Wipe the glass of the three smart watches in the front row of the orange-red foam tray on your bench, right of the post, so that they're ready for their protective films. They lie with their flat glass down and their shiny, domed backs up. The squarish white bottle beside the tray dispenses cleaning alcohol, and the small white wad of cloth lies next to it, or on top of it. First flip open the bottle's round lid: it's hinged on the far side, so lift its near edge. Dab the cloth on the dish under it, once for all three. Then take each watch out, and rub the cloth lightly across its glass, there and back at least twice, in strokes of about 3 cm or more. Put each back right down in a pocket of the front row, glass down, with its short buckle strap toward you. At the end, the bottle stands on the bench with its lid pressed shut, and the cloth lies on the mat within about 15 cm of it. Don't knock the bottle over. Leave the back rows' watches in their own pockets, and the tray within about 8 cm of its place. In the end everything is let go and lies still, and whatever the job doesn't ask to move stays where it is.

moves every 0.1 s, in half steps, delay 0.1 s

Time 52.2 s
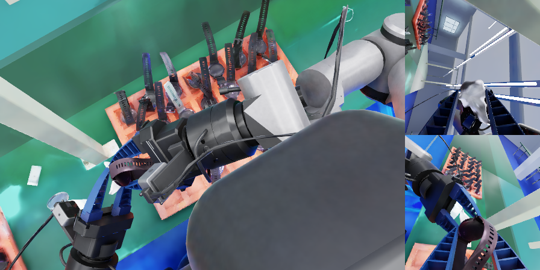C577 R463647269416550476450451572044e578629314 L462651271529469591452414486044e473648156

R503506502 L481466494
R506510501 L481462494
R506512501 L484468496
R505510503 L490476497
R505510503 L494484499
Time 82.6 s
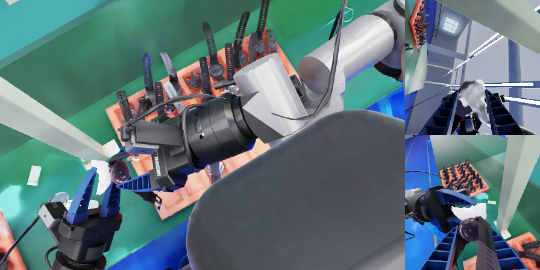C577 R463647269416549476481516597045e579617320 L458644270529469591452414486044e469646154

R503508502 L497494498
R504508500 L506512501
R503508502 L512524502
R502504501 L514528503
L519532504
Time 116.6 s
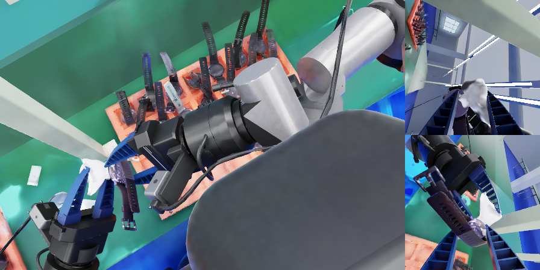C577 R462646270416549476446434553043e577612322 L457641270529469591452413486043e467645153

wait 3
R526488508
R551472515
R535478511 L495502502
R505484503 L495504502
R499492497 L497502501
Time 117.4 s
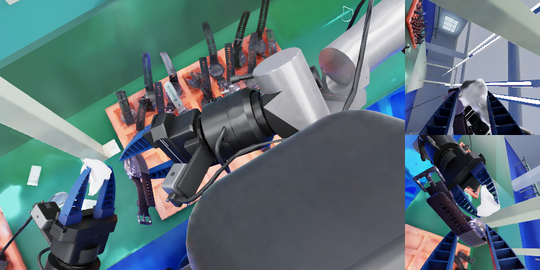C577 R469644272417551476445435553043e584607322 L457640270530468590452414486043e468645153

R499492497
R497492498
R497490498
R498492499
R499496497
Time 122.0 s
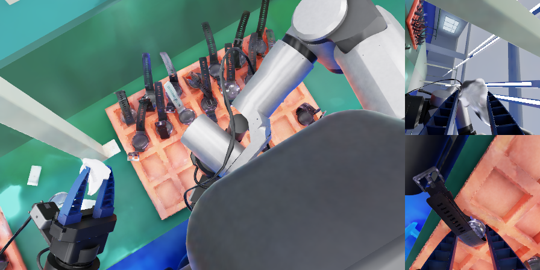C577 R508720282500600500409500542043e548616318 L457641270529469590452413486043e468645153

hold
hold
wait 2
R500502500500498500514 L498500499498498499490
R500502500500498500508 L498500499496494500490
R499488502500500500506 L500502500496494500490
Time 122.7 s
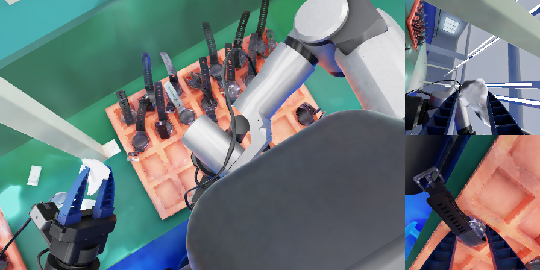C577 R508720282500600500409500542052e549617318 L457641270528470591452413486043e468645152

R500476500 L500500500497494498490
R497474501
R497474501
R497472501 L500500500498498499490
R497468501
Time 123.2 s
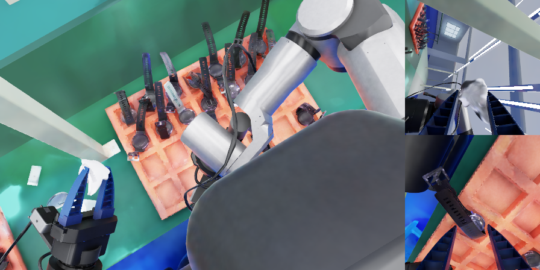C577 R508715281501600500409501542051e549614319 L456641270525472593452413486043e470644151

R497468501 L503500499498496499490
R497468501
R497468501e491462508
R497470501e489458507 L498500499498496499490
R500470504
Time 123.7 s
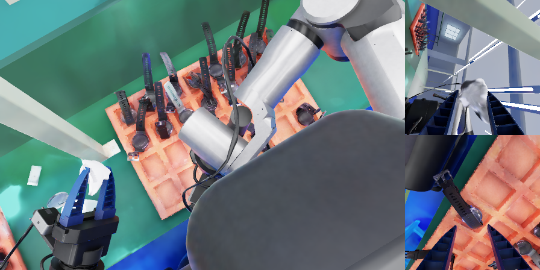C577 R507708281500600500409500542051e548609321 L457641270523472593452413486043e471643150

R501470503
R499470502 L500500500498496499490
R497470501
R499468502e493458505
R497470501e491454504 L500502500497498501490
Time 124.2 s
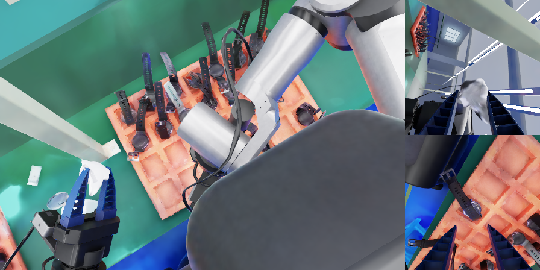C577 R508700281500600499409501542051e548602322 L457641270521473594452414486043e473642149

R500472504
R502482501
R499484502
R499480502
R499480502e497470501
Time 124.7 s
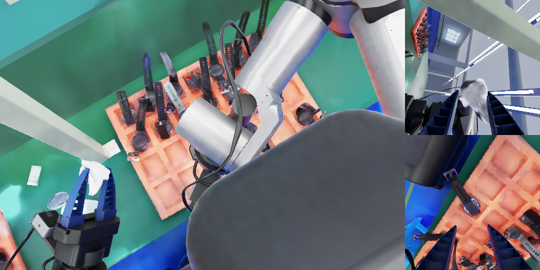C577 R508695281501600500409501542051e547595322 L457641270520474594452413486043e473642149

R497482501e496468500
R501484503
R502486501
R502486501
R499486502
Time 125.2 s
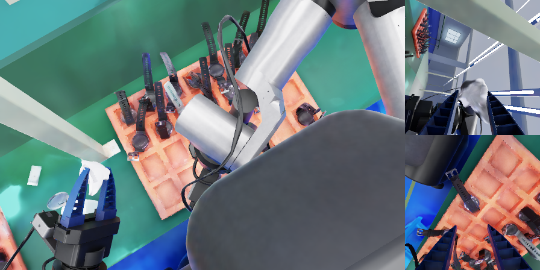C577 R508691281501600500409500542051e546591322 L457641270520474594452413486043e473642149

R497488501
R498490499
R500490500e498478499
R500490500e498476499
R501490503
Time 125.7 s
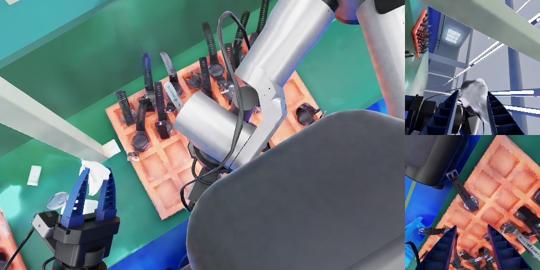C577 R507689281500600500409500542051e546588322 L457641270520474594452413486043e473642149

R502492501
R502492501
R500490500
R500490500
R500490500
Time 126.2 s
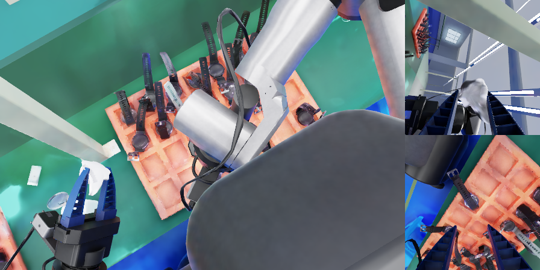C577 R508687282500600500409500542051e546586322 L457641270520474594452413486043e473642149

R500490500
R500492500
R500496500
Re498488499
Re498488499
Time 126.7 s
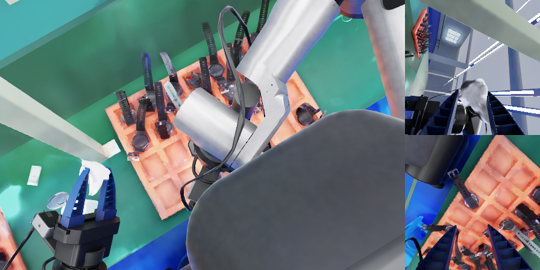C577 R507686282500600500409500542051e546585322 L457641270520474594452413486043e473642149

hold
hold
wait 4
R499500497497502501500e505502503
R497498494494506503500e515510506
R495498488490512506500e531520511
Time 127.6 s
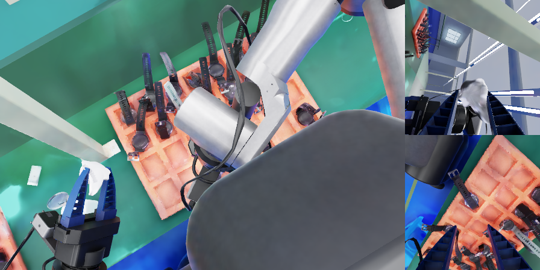C577 R508686281500600499410500543051e547585322 L457641270520474594452413486043e473642149

R493496484484518507500e543530513
R493496484481526510500e558540515
R493494489478532511500e573546514
R497494498476536510500e585548509
R501494510478542511500e597548504
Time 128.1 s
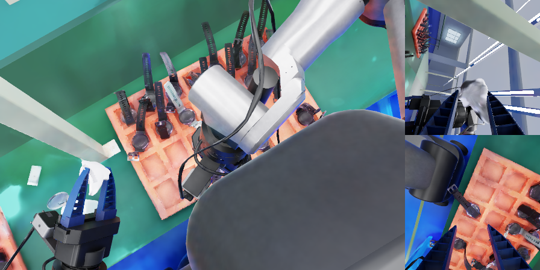C577 R506685278491598485420502561051e561593325 L457641270520474594452413486043e473642149

R511496525479548509500e606544496
R524500539483550506500e612538485
R538504551486552504500e615530475
R554508558490552501500e615518466
R573512566495552497500e610504459
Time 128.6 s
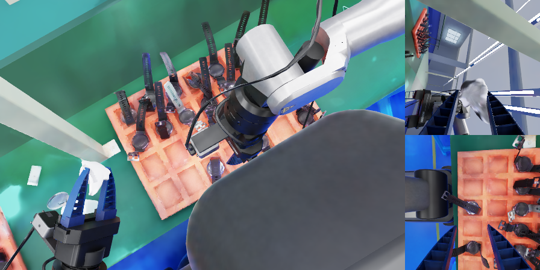C577 R512684287476594477453509588051e587602322 L457641270520474594452413486043e473642149

R588514568498548492500e603492452
R600514568501546487500e592478451
R610512562504542484500e580466451
R615508556508536482500e569456452
R615504549509530480500e555450455
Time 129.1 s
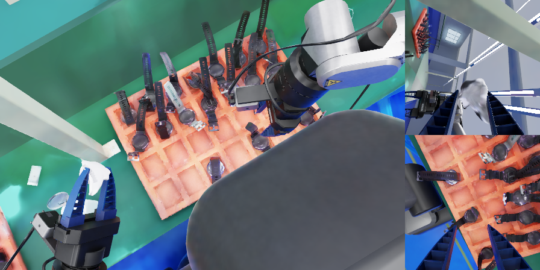C577 R536687304478597488493511599051e611598310 L457641270520474594452413486043e473642149

R609498539507524479500e542448462
R601496532506520481500e532448468
R589494525508516482500e521450475
R574492519507512483500e513454482
R558492515505506487500e505464487
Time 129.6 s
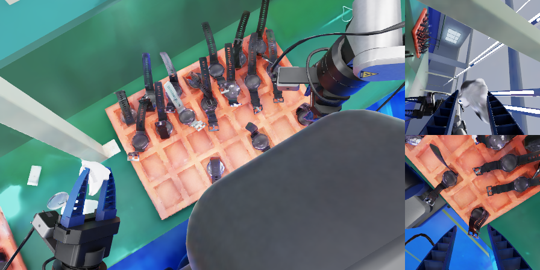C577 R561686312494600498514503599051e620585302 L457641270520474594452413486043e473642149

R542492510504504489500e502474492
R525496505501502494500e499484497
R509498505e501494498
R502500504
hold
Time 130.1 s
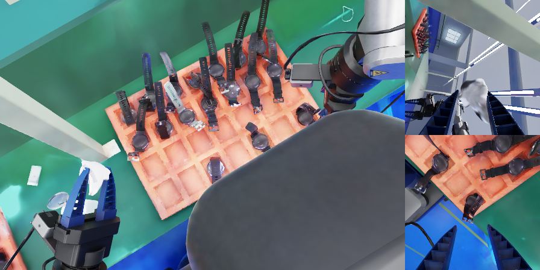C577 R569685314500600500516500599051e621581300 L457641270520474594452413486043e473642149

hold
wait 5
R502510505e502512501
R502540513502502501500e506546501
R501580514501506503500e507584499
R499608502e503610495
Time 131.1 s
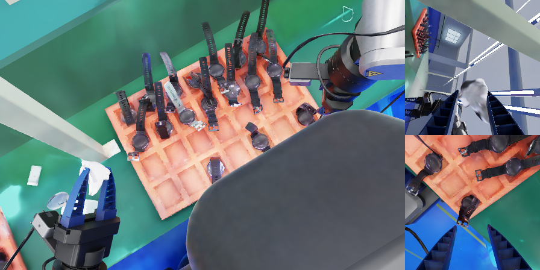C577 R569691317499600502517499599051e622587300 L457641270520474594452413486043e473642149

R500616488e493614492
R496604475497500498500e488598489
R498570476495498497500e488566493
R496528486e492528498
R498506499
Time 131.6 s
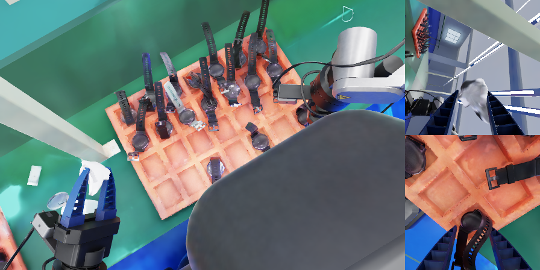C577 R569714315500600500518500598051e621609298 L457641270520474594452413486043e473642149

hold
hold
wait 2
R502504501
R502508501
R500510500
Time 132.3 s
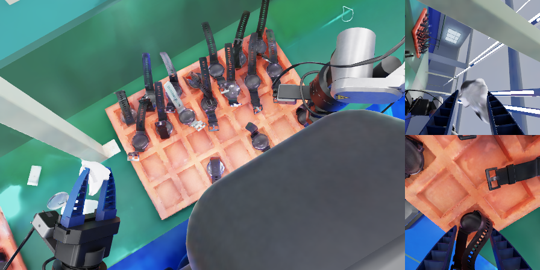C577 R569715315500600500518500598051e620610298 L457641270520474594452413486043e473642149

R500508500
R500508500
R498508499
R499510497
R498506499
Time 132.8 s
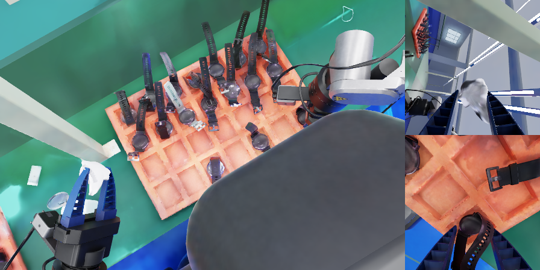C577 R569717315500600500518500598051e620612298 L457641270520474594452413487043e473642149

R500508500
R500510500
R499508497
R499508497
R498510499
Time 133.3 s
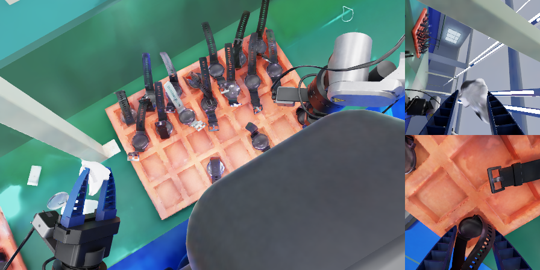C577 R569719315500600500517500598051e620613298 L457641270520474594452413487043e473642149

R500508500
R498504499
hold
hold
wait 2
R500500500500498500460
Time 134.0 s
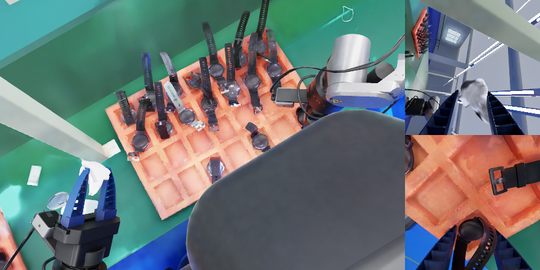C577 R569720315500600500517500598051e619614298 L457641270520474594452413487043e473642149

R500500500500498500460
R500500500500500500460
R500500500500500500460
R500500500500500500460
hold
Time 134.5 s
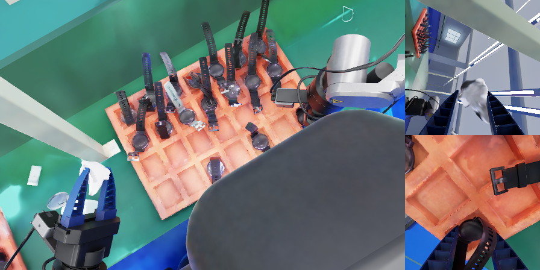C577 R569720314500600499517500599044e620612298 L457641270520474594452413487043e473642149

hold
R500484500
R500470500
R499436502
R499408502
R499398506
R500398504
